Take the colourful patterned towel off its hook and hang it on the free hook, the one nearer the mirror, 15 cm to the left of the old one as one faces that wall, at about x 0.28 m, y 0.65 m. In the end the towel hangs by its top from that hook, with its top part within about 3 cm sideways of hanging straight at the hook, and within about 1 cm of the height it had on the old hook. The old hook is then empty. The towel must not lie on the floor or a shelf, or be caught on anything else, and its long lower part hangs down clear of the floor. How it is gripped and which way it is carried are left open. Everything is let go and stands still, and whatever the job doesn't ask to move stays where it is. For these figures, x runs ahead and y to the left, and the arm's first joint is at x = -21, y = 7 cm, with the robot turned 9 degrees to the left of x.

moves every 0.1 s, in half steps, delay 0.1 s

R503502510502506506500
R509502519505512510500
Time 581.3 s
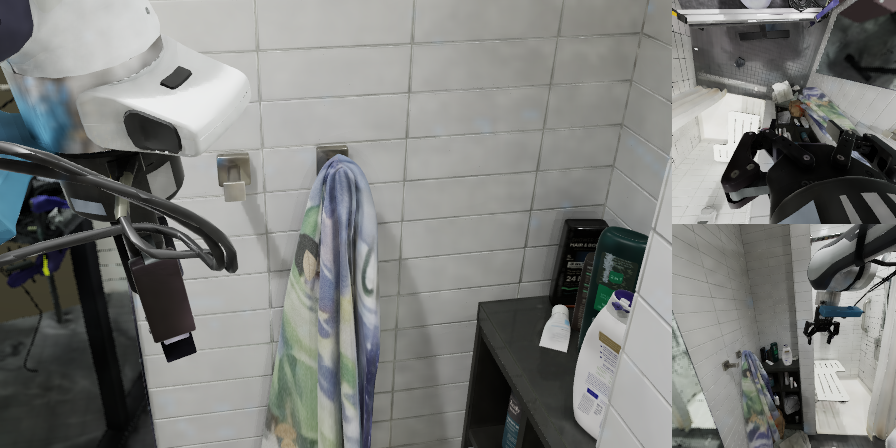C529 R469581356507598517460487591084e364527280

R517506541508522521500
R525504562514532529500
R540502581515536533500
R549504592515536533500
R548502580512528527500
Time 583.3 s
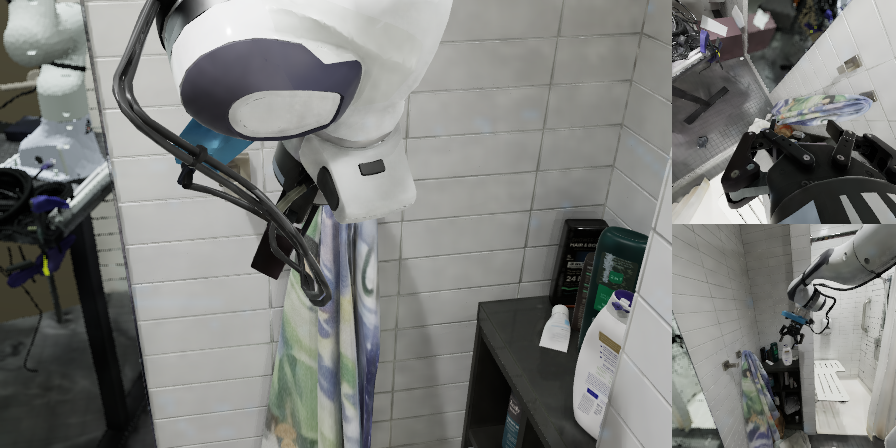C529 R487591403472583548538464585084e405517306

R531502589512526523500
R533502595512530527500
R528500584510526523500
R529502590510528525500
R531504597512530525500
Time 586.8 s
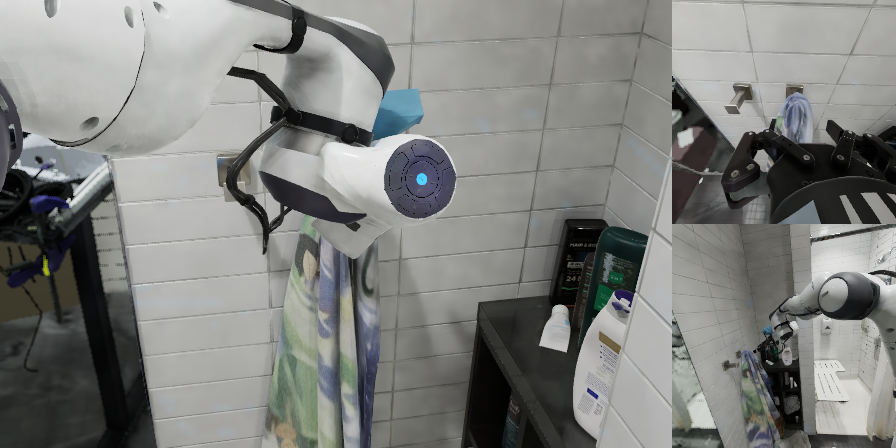C529 R504604466483543589598500518084e434533333

R502498506
hold
hold
hold
hold
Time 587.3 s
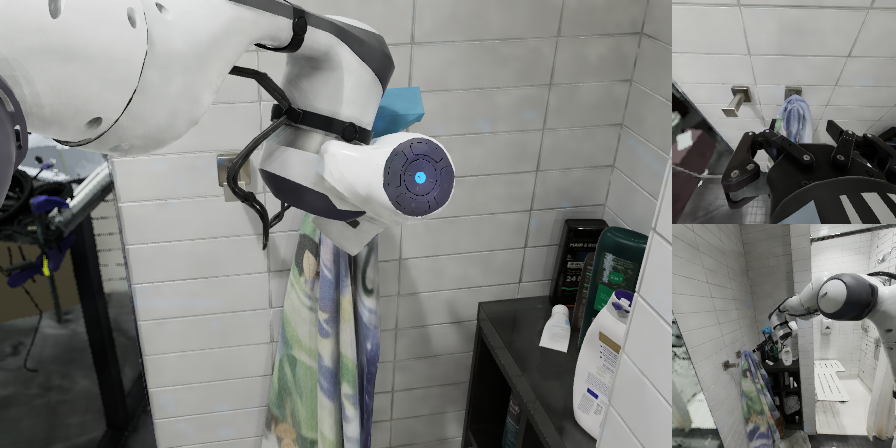C529 R504603467484542589598500518084e435534334

hold
R497510512
R494522528
R488536551
R487544567
R489540563
R493534560
R498524550
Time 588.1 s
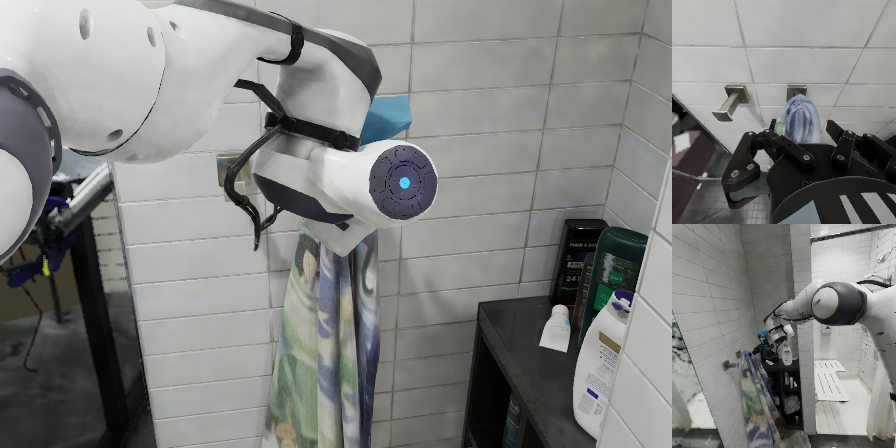C529 R501609475484543589598501517084e437537339

R501518544
R501512538
R502506526
R502506522
R501506518
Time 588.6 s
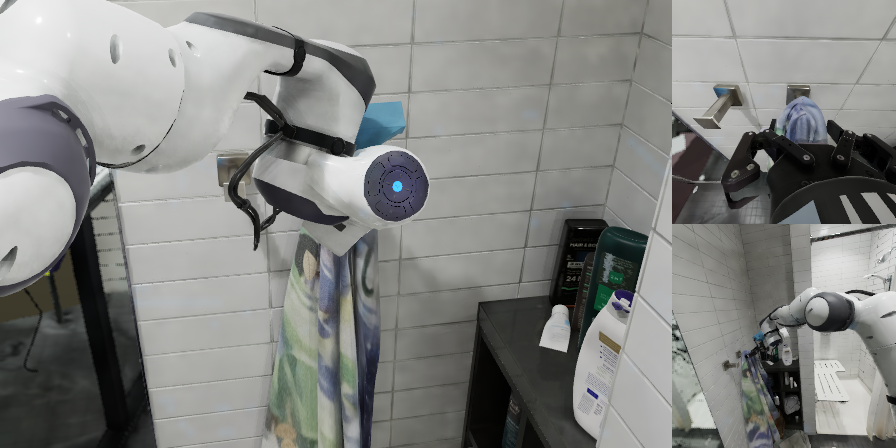C529 R501613482484542589598500518084e439542343

R501506518
R498508520
R498508520
R498508520
R499506514
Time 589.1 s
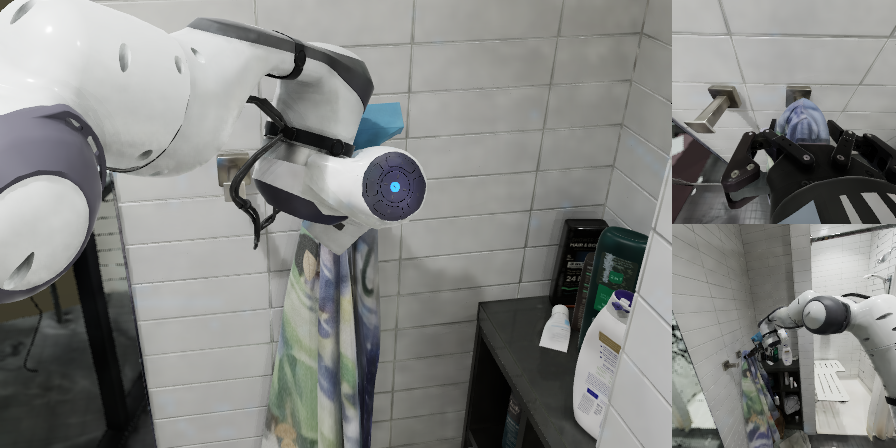C529 R500614485484542589598500517084e439544345

R499504510
R502502506
hold
hold
hold
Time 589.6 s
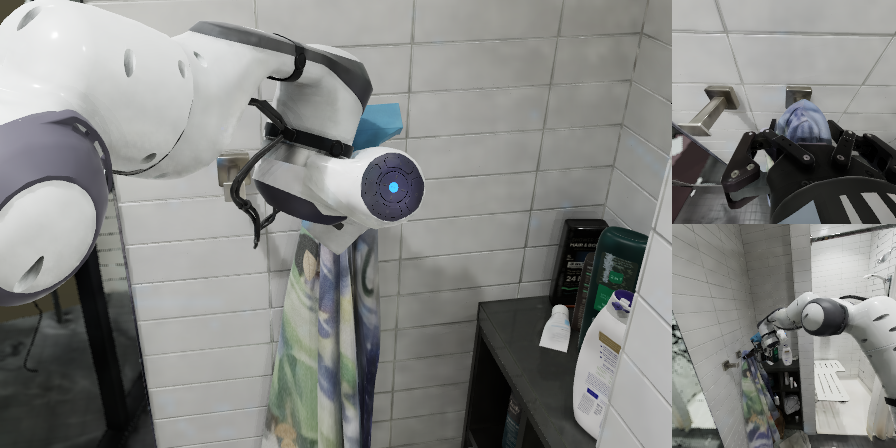C529 R500615487484542590598500517084e440545346

hold
hold
hold
R498502498498500500460
R498502498498500500460
R498500498498500500460
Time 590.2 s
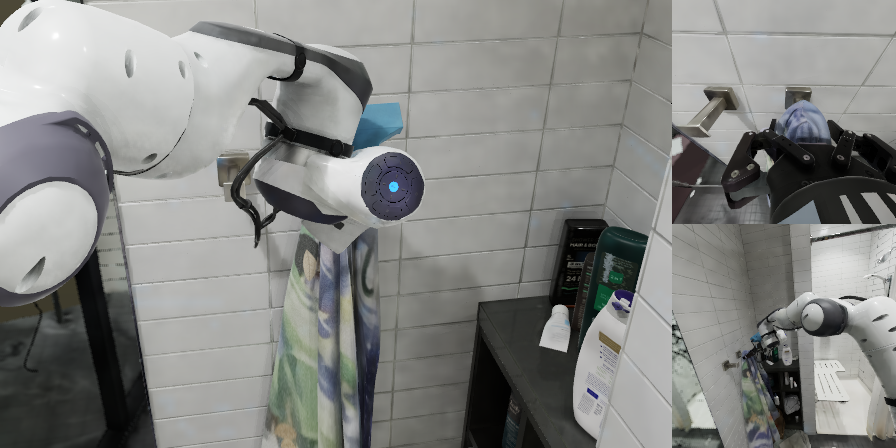C529 R500615487484542590599500517077e440545346

R498500498498500500460
R500500498498500500460
R500500498500500500460
R500500498500500500460
R500500498500500500460
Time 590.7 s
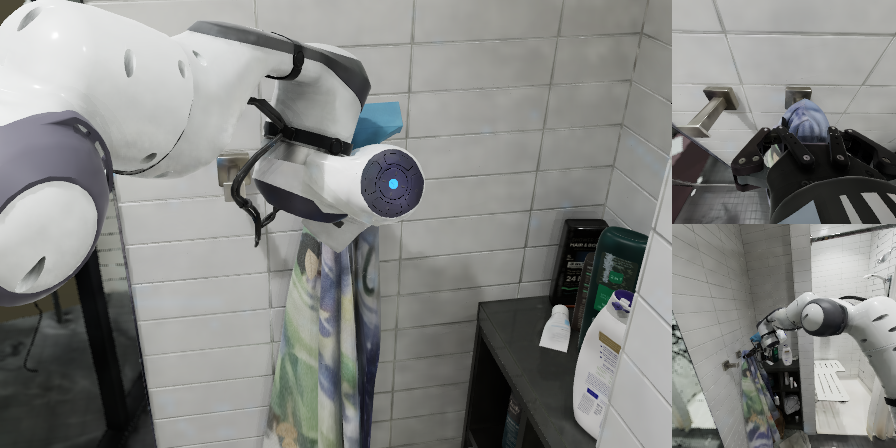C529 R500615487484542589599501517052e440545346

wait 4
R500486498
R500474498
R500460496
R502446494
R503446484
R502450474
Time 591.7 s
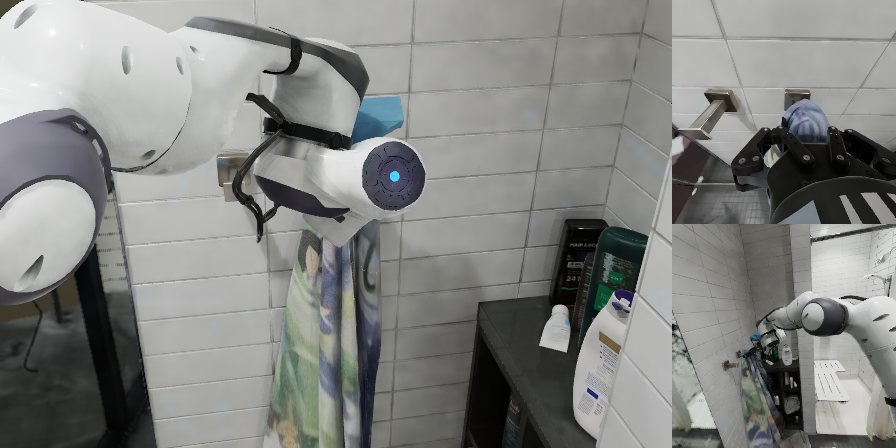C529 R501612487484543589599501517052e439545346

R504460454
R505472434
R507478414
R509478402
R506480390
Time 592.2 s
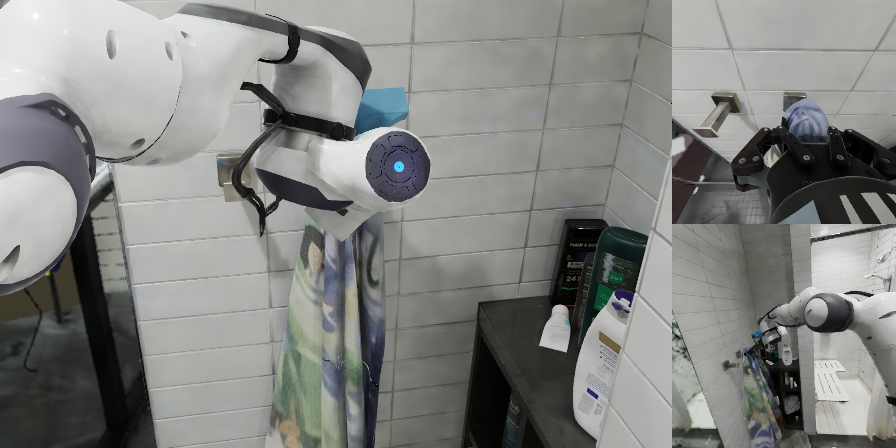C529 R502609484485543589599501517052e438542343

R504482372
R479474382
R450472400506500496490
R411472427506498498490
R388474445506498498490
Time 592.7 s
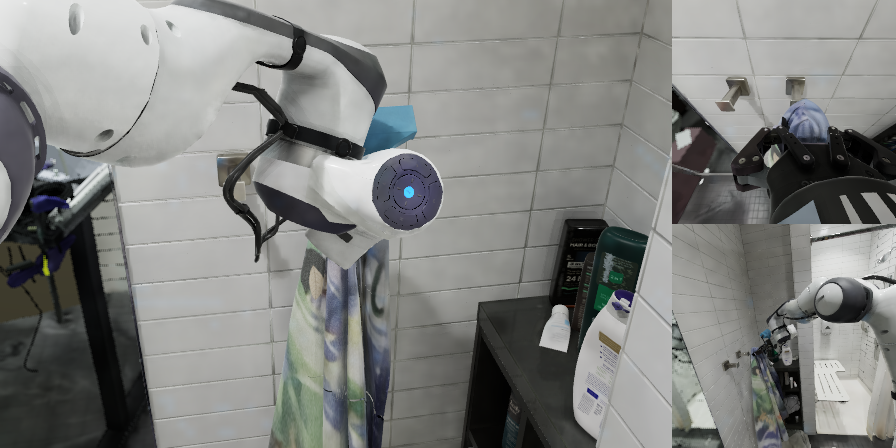C529 R502610467485545588599501517052e435534335

R391474458506498498490
R393476462506500498490
R396478464506502496490
R406478469506502496490
R414478473504502496490
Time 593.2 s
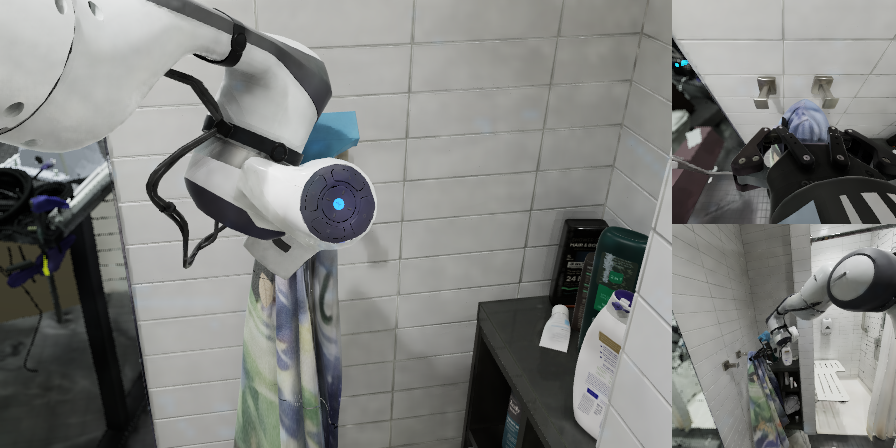C529 R484610462483544588598502518052e425527329

R423476478
R435476481506502496490
R449476484506502496490
R459476489506502496490
R468476494506502496490
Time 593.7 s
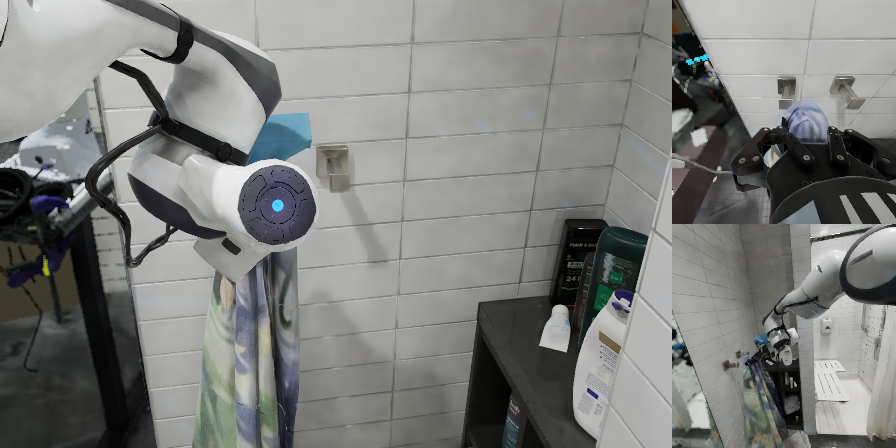C529 R472610461483545588598502518052e419524326

R472476498506502496490
R472476500506502496490
R476476498506502496490
R480476500508502497490
R482474503508502497490
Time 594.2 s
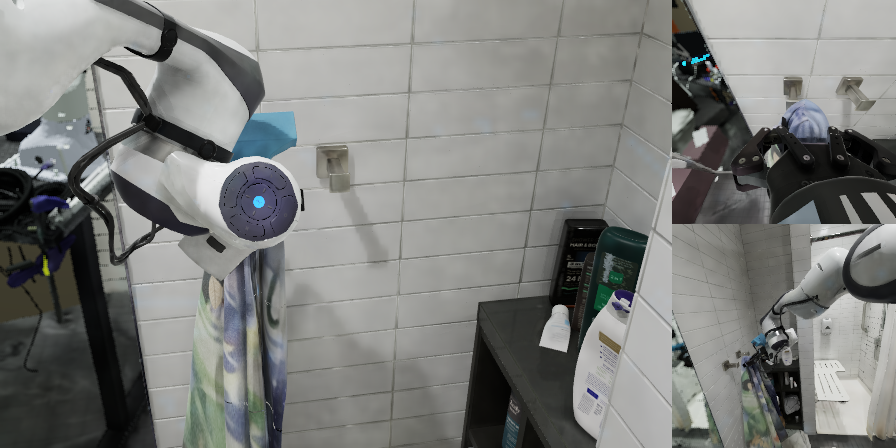C529 R468610462483545588598502518052e417523326

R486476503508502497490
R488476501506502496490
R490476499506502496490
R492476497506502496490
R494476498506502496490
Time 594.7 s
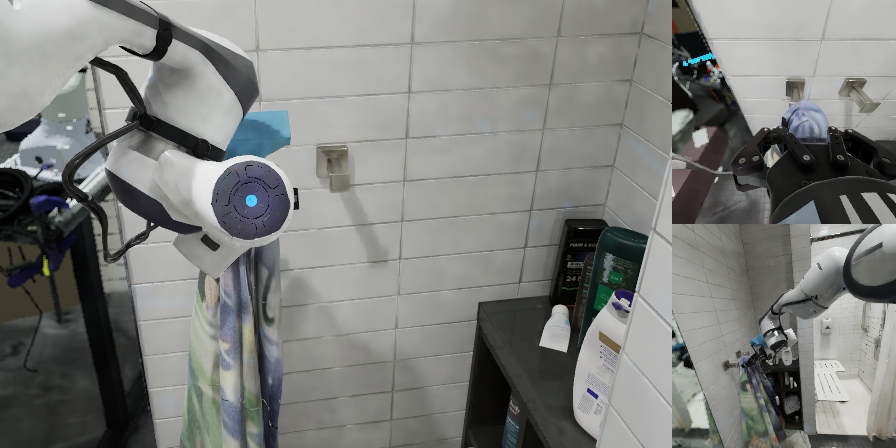C529 R466610463483545588598502518052e417523326

R494476498506502496490
R494476498506502496490
R494476498506502498490
R494482496
R494492494
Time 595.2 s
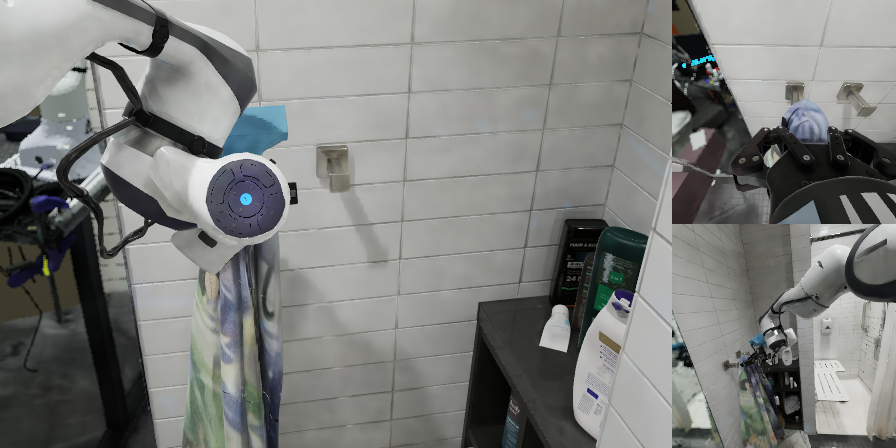C529 R466607463484543589598501518052e416523325

R496500494
R498504496
hold
hold
R502500504
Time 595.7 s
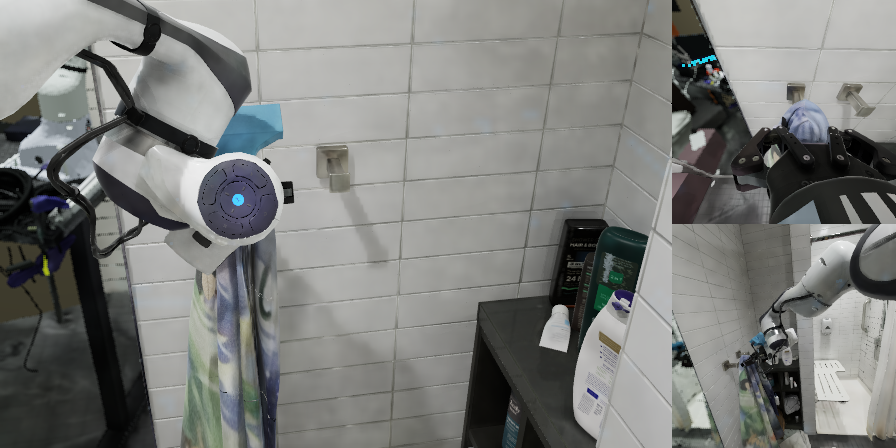C529 R465607462484543589599500517052e415522324

R504500504
R504500504
R502500504
R502500504
R501502508
R501504514
R499504518
R498506524
R498506528
R500508530
R502508532
R503508534
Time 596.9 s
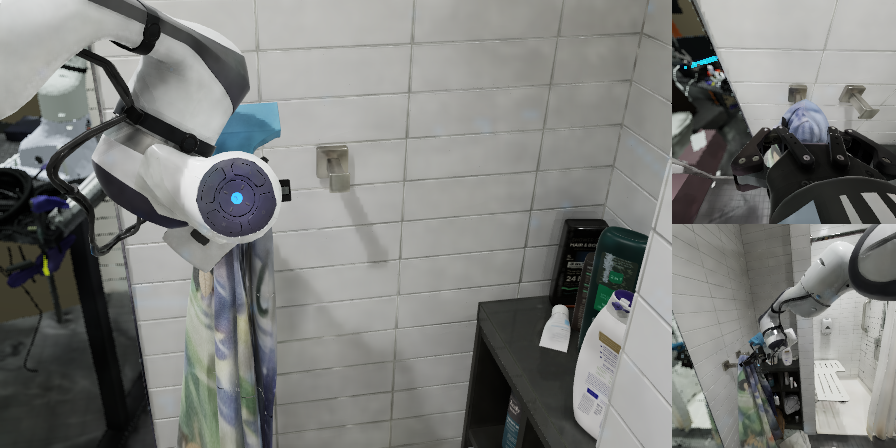C529 R464607463483542589598501518052e415522325

R504508532
R504508532
R504508532
R506508533
R506508533
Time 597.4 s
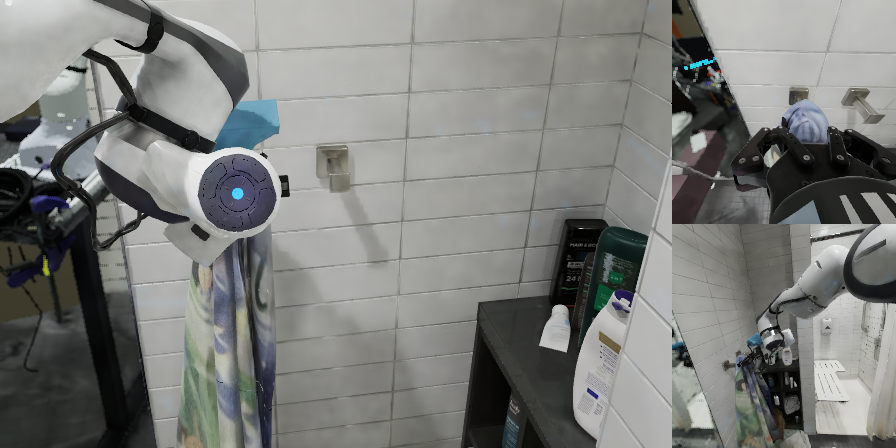C529 R463607467483542589598501519052e416523327

R505508535
R506510533
R504510532
R504508532
R504508532
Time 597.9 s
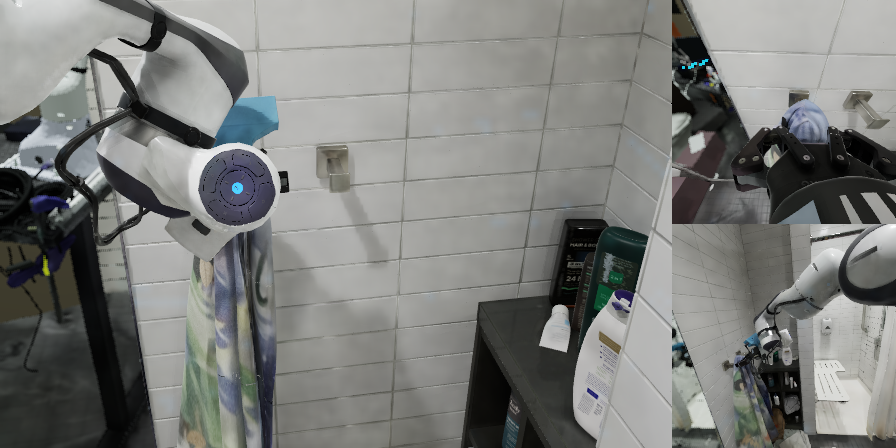C529 R463607470483542589598500519052e417524328

R504508532
R503508534
R504508532
R504510532
R504512532
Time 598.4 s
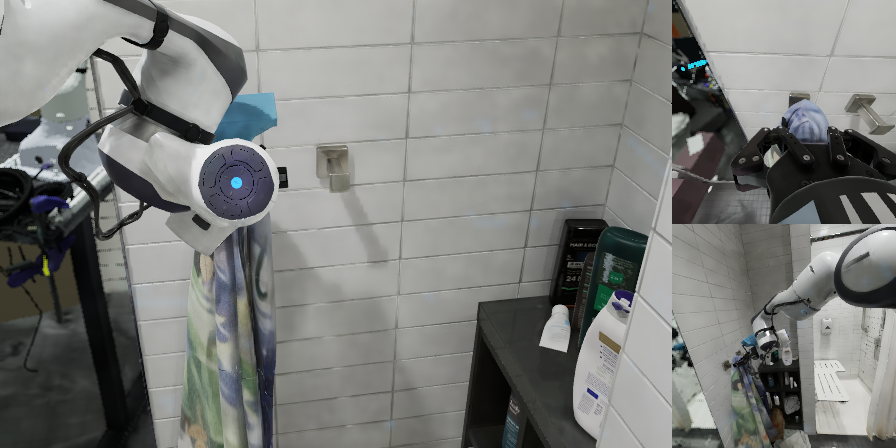C529 R462607473483541589598500519052e419525330

R506512531
R506516531
R506518531
R506518529
R506520529
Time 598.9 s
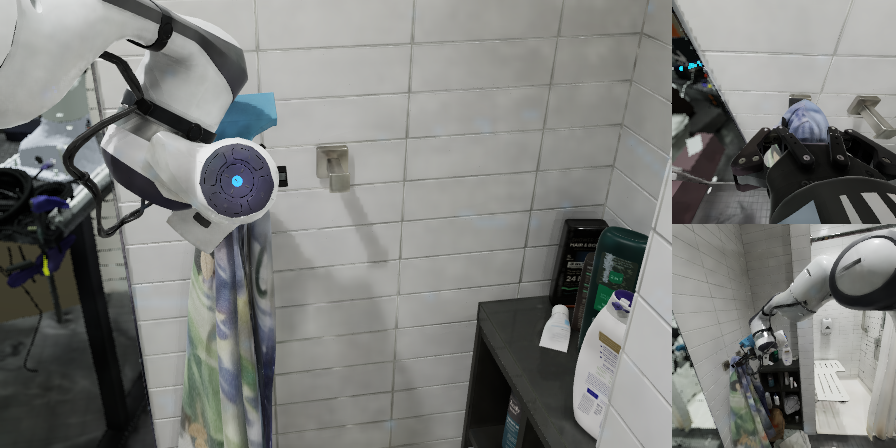C529 R462608476483541589598500519052e420527332

R508522527
R508522525
R508524521
R509524519
R507524517
